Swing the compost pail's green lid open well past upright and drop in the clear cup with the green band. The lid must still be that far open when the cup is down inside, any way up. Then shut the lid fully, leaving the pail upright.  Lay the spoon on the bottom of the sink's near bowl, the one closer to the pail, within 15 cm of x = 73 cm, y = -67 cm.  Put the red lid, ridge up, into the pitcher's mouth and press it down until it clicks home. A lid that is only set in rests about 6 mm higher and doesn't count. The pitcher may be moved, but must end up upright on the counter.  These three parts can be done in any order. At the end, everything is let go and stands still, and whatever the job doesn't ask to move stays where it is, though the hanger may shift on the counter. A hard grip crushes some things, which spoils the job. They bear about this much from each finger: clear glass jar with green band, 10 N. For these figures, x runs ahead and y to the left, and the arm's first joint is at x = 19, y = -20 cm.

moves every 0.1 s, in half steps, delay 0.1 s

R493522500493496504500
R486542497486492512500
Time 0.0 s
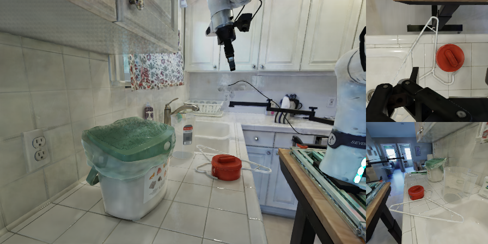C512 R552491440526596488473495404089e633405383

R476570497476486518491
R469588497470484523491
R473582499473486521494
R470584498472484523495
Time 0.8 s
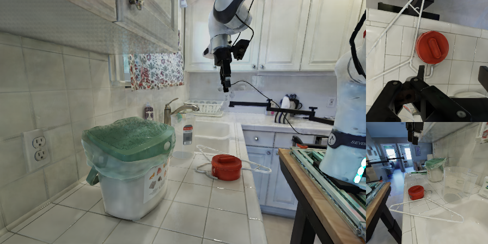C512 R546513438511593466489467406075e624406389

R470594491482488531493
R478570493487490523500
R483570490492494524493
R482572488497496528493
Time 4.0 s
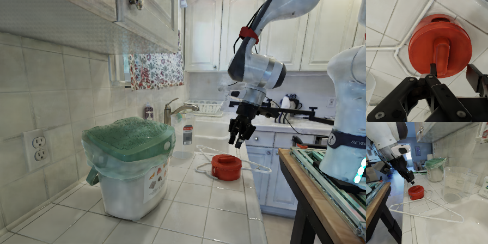C512 R551563419469595490527499404046e614407387

R497500507
R499500506
hold
hold
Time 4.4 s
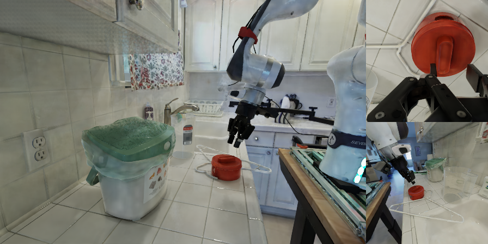C512 R550563420469595491527500404046e613407387

hold
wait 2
R495516496
R489532495
R485548496
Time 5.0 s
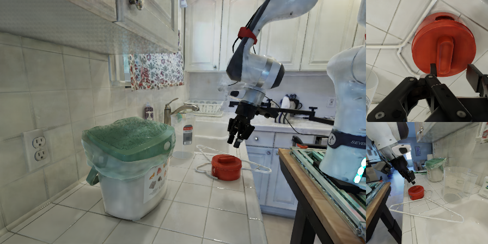C512 R550564420468594491526500403046e611408387

R481556496
R479554495
R478548493
R480540492
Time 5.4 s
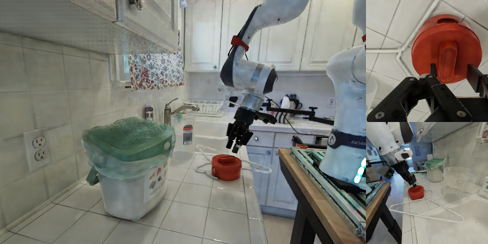C512 R549570420469595493526501403046e602411386

R482534491
R483526490
R483522490497496502500
R485522488495496503500
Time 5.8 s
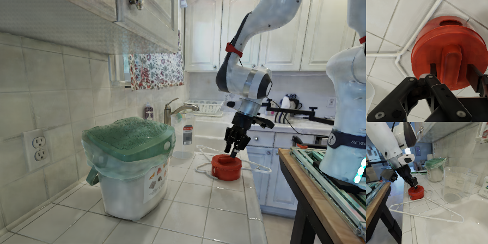C512 R548574420470595493526501404046e595413387

R485522488495498503500
R488516489
R489512491
R491506490
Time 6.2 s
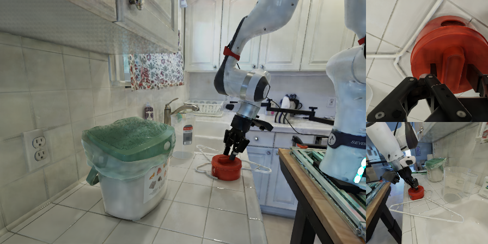C512 R547576420470595493527501404046e593415387

R489504488495498503500
R491502487495498503500
R491502487495498503500
R493502490
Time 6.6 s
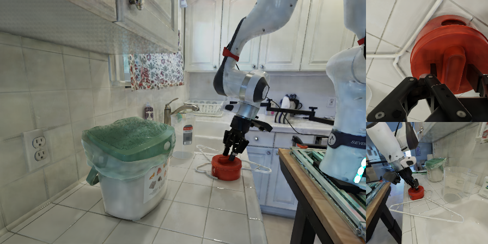C512 R546577420470595492527501404046e592415387

R497500495
hold
hold
hold
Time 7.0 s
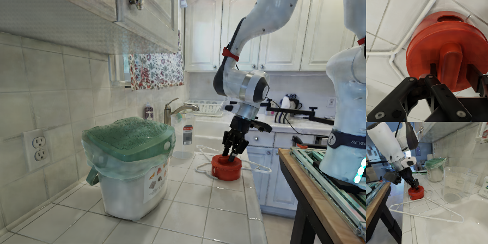C512 R545577419469595491528500404046e592415387

hold
hold
hold
hold
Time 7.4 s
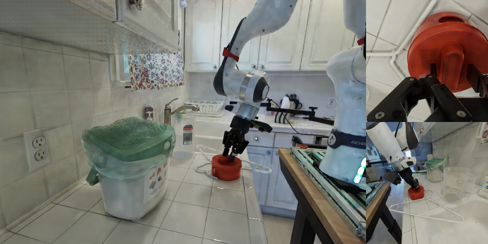C512 R546577419469595491527500404046e592415387

hold
R500500500500500500460
R500500500500500500460
R500500500500500500460
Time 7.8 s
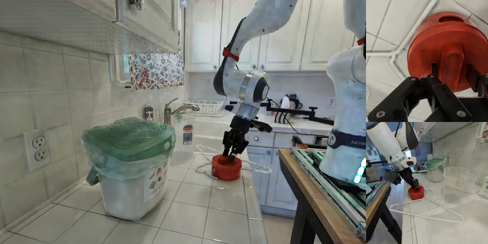C512 R546577419469595491527500404034e592415387

R500500500500500500467
R500500500500500500476
R502500499500500500476
R500474500500500500476
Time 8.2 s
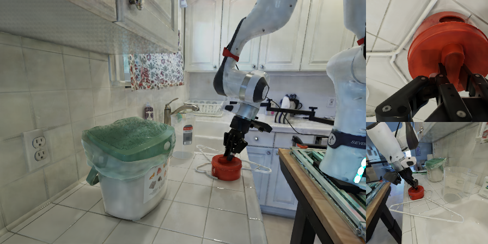C512 R546577419469595491527500404024e592415387

R500450500
R491418504
R484390508501504504490
R471362515500506507490
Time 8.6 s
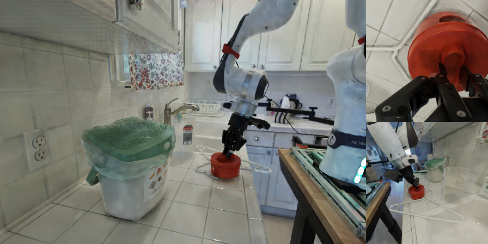C512 R543572420470595490530499405024e599412387

R466346521499508510490
R461340531498510508490
R458342538498512508490
R457348541496512505490
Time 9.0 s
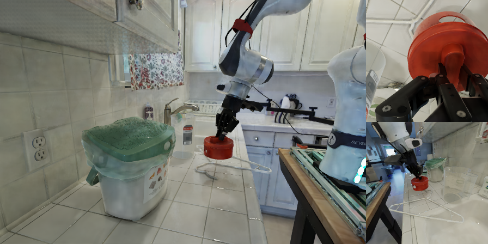C512 R535552426468594491529501404024e616407386

R456356542495512503490
R448364547496512501490
R440370555496512498490
R431384563497512495490
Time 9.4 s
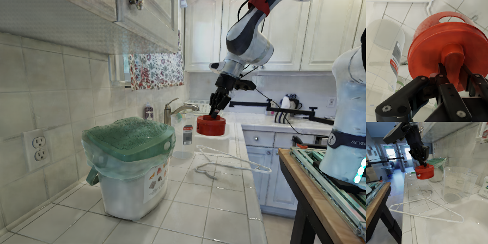C512 R528531435465593491526500403024e628405385

R425396572497512495490
R425426575497512492490
R427456578499512491490
R429480577499510491490
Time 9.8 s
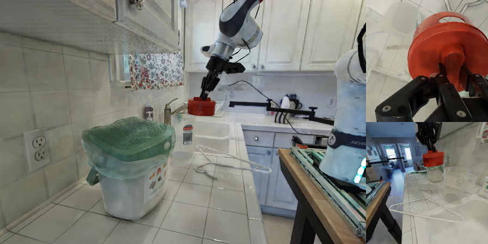C512 R518516445464593492522500402024e626406386

R430508579501510490490
R435520575499510491490
R441526566499510491490
R448524555498508494490
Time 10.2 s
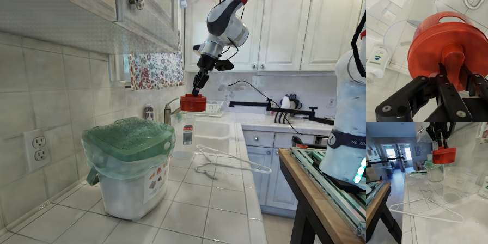C512 R511517456466594494520501402024e617407390

R455518537497508495490
R461512528496506498490
R467508522496506498490
R469504518496506498490
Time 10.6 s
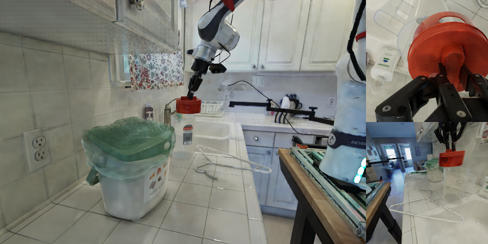C512 R506520461468595495518501402024e609409393

R472504516497504499490
R474504515496504501490
R476506514496504501490
R477506513
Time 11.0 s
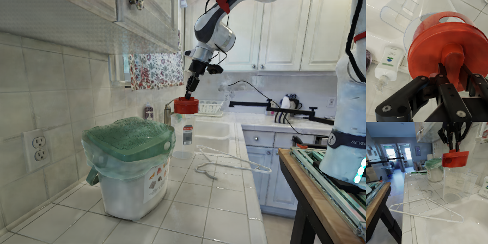C512 R504520464467594496517501401024e606410394

R479504512
R482502505
R484500501
R487500499
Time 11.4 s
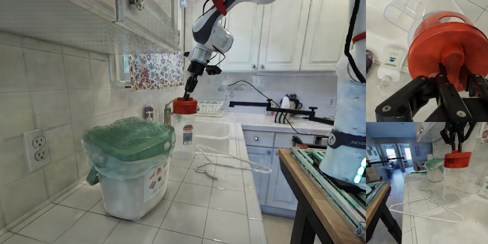C512 R503521466468595496516501401024e604411395

R489500498
R491500497
R491498497
R491498497
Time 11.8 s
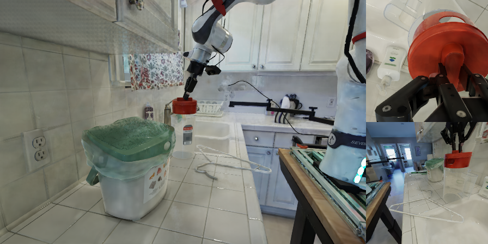C512 R502521466468594495516500401024e603411395

R493500497
R496500498
hold
hold
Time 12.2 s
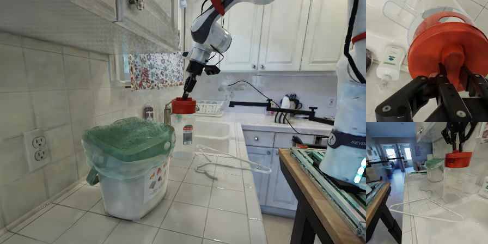C512 R501521466468594494516500401024e603412396

hold
hold
hold
hold
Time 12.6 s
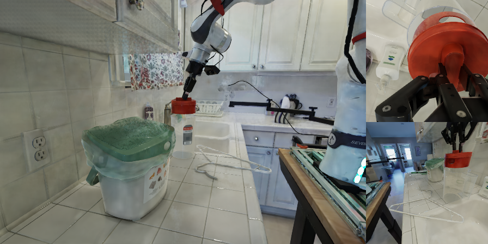C512 R501521465468594494516500401024e602412396

hold
R498508504
R493516507
R493516507
R494514509
R496516508
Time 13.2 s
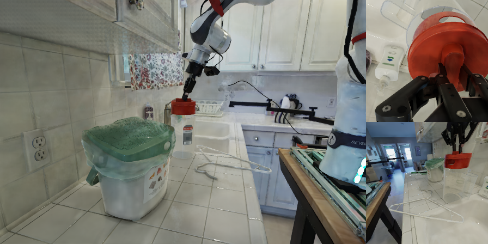C512 R501523465468594494516499401024e602412396

R496520508
R497526507
R496530508
R497538509
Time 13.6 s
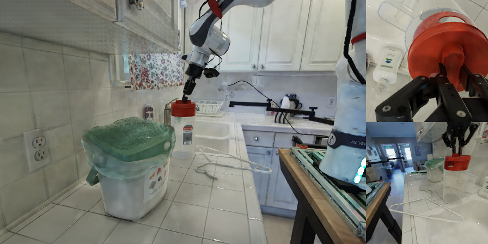C512 R501525465468595492516498401024e600413396

R495544511
R497554509506502501490
R499572510506502498490
R502584511506502498490
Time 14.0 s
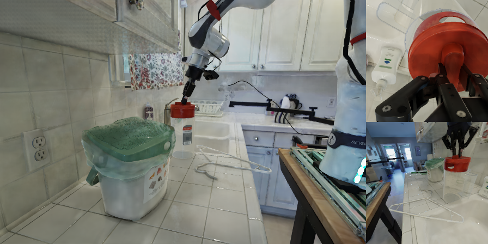C512 R500528465467594492516497401024e598414397

R503586505505502497490
R502568503
R502548503
R507542503
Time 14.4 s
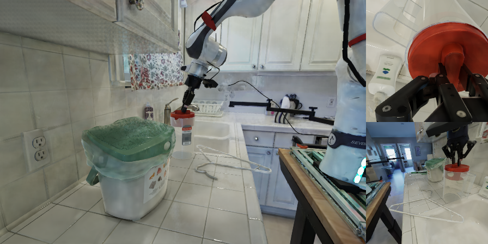C512 R500537466468594493516498401024e594416399

R508544502
R511550502
R513556501
R514562500
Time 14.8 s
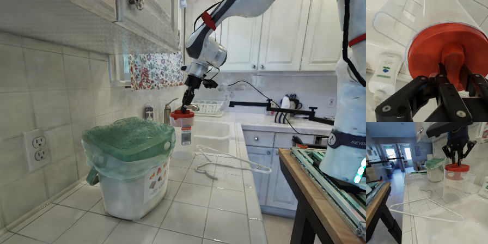C512 R499537466467594493516498401024e594416399

R514566500
R517566500
R518562505505500497490
R522560507504502495490
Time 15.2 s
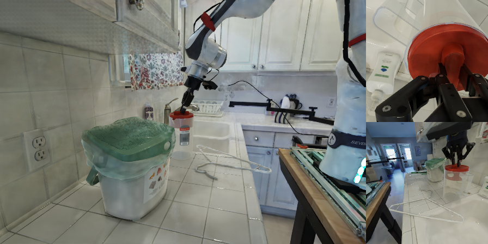C512 R498538465465594493516498401024e593417399

R523560506506502494490
R523560506506502494490
R523560506506502494490
R524560508504502492490
